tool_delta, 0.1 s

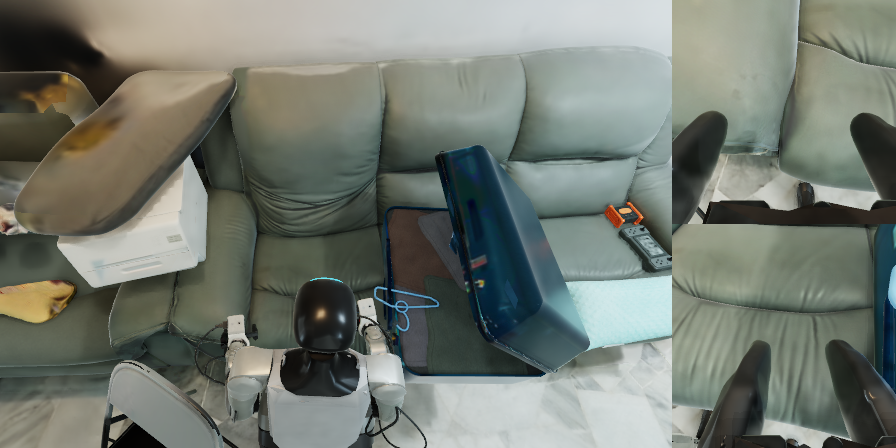R 63 1203 440, -22 61 76, 97 6 23, 35. L -324 1227 391, -18 68 71, 98 9 16, 78. Camera 1846, -1 84 54, 100 1 0

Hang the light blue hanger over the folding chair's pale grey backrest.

R504508497492497476495
